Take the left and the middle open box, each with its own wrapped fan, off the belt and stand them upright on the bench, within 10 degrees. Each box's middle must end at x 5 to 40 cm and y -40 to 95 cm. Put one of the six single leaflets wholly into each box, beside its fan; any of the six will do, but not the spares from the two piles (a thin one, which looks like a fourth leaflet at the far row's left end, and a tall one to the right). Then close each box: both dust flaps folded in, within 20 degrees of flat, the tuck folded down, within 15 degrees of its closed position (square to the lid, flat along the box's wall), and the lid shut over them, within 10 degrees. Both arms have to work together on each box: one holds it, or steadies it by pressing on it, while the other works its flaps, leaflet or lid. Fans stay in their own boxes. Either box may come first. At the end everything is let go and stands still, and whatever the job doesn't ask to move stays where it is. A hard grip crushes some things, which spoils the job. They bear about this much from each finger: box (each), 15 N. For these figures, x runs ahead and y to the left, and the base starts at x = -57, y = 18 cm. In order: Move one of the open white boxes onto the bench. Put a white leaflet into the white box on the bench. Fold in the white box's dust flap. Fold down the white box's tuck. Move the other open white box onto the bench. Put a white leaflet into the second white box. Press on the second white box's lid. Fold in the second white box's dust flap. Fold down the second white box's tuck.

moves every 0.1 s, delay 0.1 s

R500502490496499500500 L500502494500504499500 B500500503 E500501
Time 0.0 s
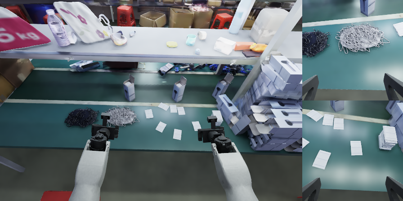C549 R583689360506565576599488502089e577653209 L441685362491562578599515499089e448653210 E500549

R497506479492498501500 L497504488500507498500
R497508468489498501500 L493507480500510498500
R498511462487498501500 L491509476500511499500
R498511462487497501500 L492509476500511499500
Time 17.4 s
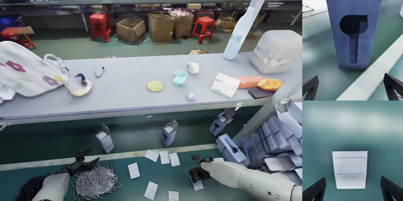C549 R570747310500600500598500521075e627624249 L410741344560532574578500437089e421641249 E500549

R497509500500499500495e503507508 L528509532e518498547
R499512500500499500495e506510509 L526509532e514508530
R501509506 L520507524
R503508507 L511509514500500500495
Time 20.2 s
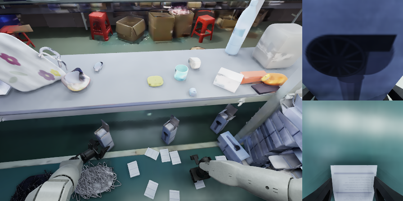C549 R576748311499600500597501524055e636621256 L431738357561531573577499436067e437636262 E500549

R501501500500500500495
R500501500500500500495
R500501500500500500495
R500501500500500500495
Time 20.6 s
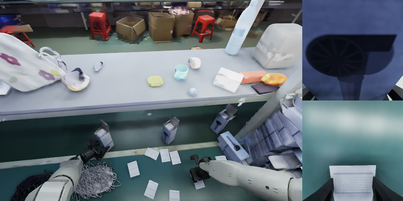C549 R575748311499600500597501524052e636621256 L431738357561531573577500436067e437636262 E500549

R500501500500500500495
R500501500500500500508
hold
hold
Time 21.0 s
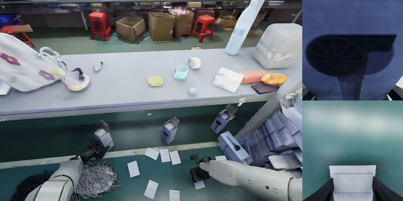C549 R575748311499600500597501524052e636621256 L431738357561531573577500436067e437637260 E500549

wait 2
R500494498 L500495500
R500488496 L500489500
R499477492 L507483495501501501500e488531430
R504470491501500500500 L512478489501502501500e489527431
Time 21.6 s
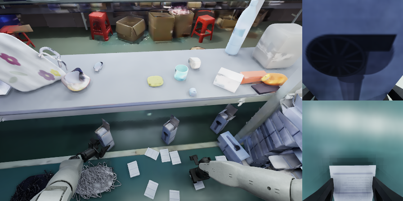C549 R574744308499600500597501525052e639619255 L432737357561532572577498436067e436641251 E500549

R505475493505500501500 L524480488502503500500e495522442
R505482496507500501500 L535484487502505500500e501517453
R503486496508500502500 L542490487502506500500e506513466
R502493495504500501500 L526496493501503500500
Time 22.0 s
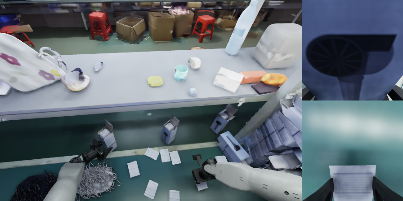C549 R575735307497600508597500525052e646615251 L440732352564533570574500433067e435647234 E500549

R501495495506500502500 L528497494501503499500
R501494498510500503500 L533495494502504499500
R499492496512500504500 L538493494502505499500
R502496494506500502500 L527495496502503499500
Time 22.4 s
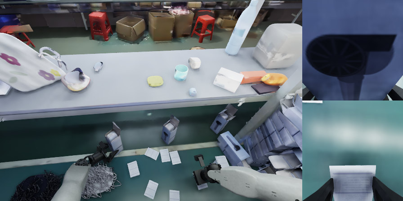C549 R575732307494598519597501525052e649613248 L450733349567533567571499430067e437649228 E500549

R502496495507500502500 L529496495502503499500
R501494497510500503500 L534496493502503499500
R499491496512500504500 L539494492501504499500
R502496494506500502500 L528495495501503499500
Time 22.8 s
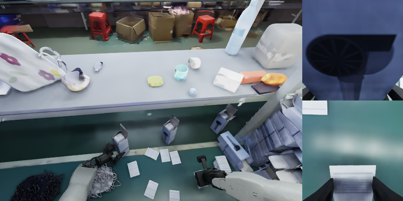C549 R575728308490593535597501525052e653610244 L463732345570533564568499426067e440651224 E500549

R503497493506500501500 L530495495502504499500
R499494496510499503500 L533495494502504499500
R499492497512499504500 L537493493502504499500
R501497493506500502500e505501486 L528494496501503499500
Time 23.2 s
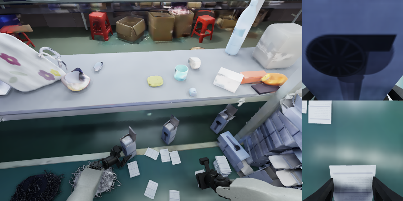C549 R575724308486587547597502526052e656609240 L474732342573533560564500423067e443652221 E500549

R502498493506500501500e504501486 L530495495501504499500
R500496493509500503500 L534496495501504499500
R499491496512500504500 L540494495502504499500
R502495496507500502500 L529493499502502498500
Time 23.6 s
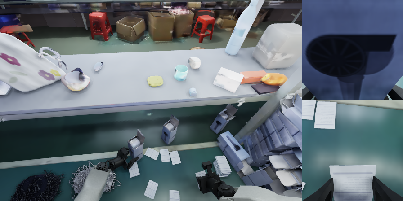C549 R575722307483580558597502526052e657609235 L485732339576534556560499420067e446653219 E500549

R502497494507500501500 L531494497502503498500
R500495495510500502500 L535496496501504499500
R499493495511499503500 L539496497501505499500
R501497494506500502500 L529493501502503498500
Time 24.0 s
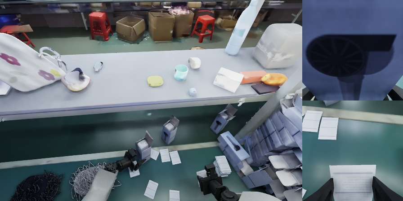C549 R575719306480571568596501526052e659608232 L497733336579534552555499417067e450653218 E500549

R503496495507500502500 L531493501502503498500
R501493497510500503500 L535494500502504499500
R501493496511500503500 L539494500502504499500
R501498494507500502500 L529493502502503499500
